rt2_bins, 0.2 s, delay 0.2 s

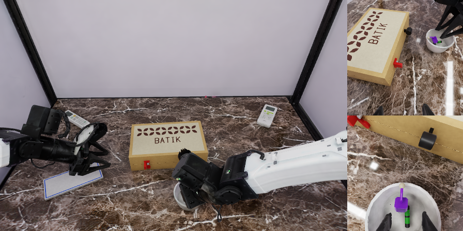R 213 -45 63, 55 26 -80, 43 -90 0, 34. L 263 200 138, 26 -77 -58, -94 -33 1, 45. Camera -169 -1 663, 76 0 -65, 0 -100 -1

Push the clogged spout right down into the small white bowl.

0 128 128 128 128 128 128 167 128 128 128 128 128 128 133
